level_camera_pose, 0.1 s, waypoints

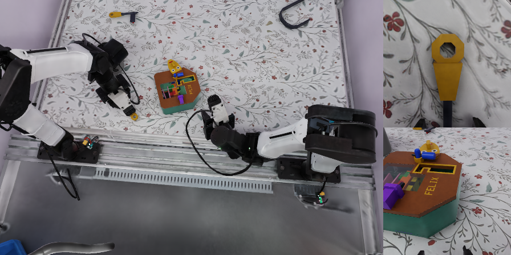R 57 788 315, -43 37 83, 90 4 44, 32. L -239 833 363, 18 97 -19, -79 3 -61, 39. Camera 854, 0 95 31, 100 -1 0
R514697329457537583590504544032 L440708341518597481421503439039

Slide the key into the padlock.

R514697329458537583590504544033 L441709341518597482421503439040
